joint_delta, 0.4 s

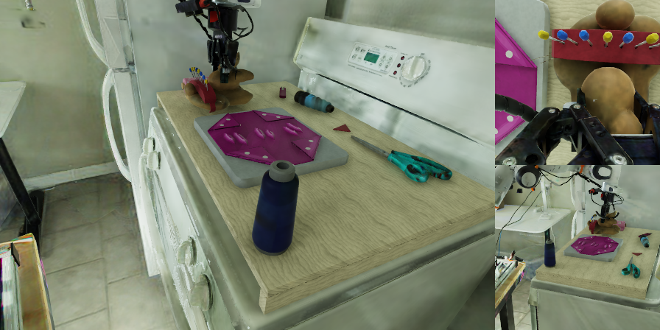R joints 13 34 18 -69 -13 92 38, 615 279 142, -13 -13 -98, 13 98 -14, 48. Camera 217 -372 348, 52 67 -53, 81 -59 5

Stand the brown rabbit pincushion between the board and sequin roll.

R496489500486499516501460
